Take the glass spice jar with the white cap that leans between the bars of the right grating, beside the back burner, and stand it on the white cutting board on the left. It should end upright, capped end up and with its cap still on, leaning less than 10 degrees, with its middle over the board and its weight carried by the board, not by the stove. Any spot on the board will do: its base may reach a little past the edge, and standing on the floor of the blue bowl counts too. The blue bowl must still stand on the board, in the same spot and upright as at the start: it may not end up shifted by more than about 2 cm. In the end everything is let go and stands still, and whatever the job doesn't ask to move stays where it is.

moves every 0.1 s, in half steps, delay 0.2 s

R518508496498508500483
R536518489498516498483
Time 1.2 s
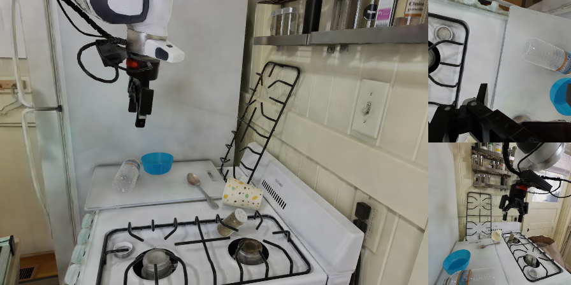C519 R452551426481597512457481588085e377460339

R574534480494532498485
R603548472492546496500
R633562463486560494500
R649570459484570494500
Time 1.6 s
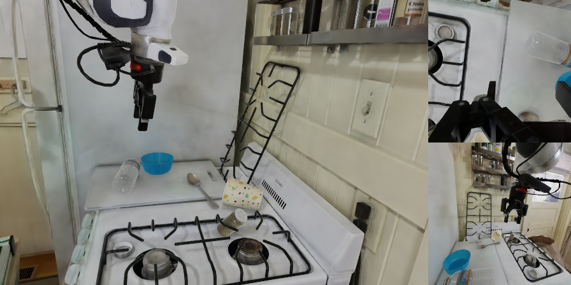C519 R458554424483598513467482592069e380460341

R657572460482576494500
R663572462482578494500
R663572466482578492500
R665572466482576492500
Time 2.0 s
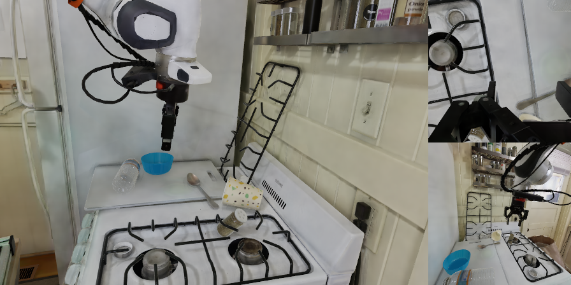C519 R482566416492599510506490599069e393461347

R661578468482572494500
R659582468484570494500
R645586473486560494500
R633586477488550494500
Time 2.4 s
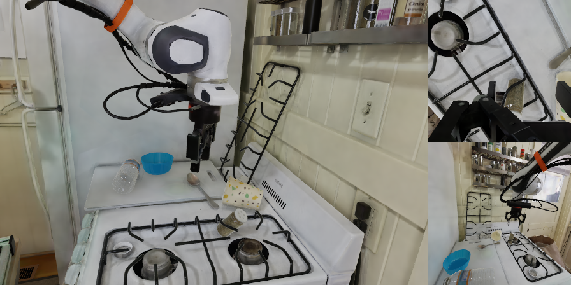C519 R503578410498600504540497591069e408465353

R604572486492534496500
R580558490494520498500
R554532497496510498500
R536510497498506498500
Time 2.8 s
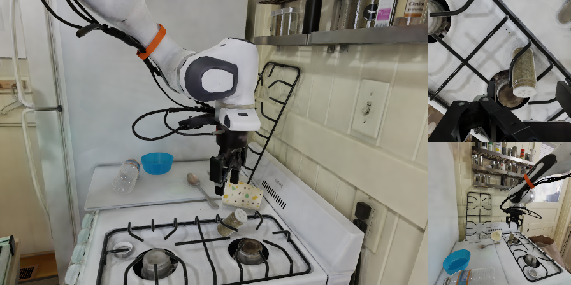C519 R515589407499600501554500584069e419470357

R524496499
R518492498
R514492496
R512494496
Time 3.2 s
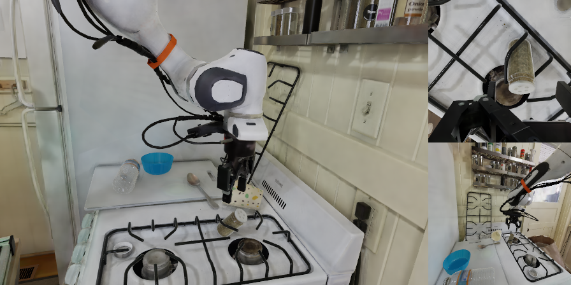C519 R518591408499600501555500583069e423472359

R510496496
R506498496
hold
hold
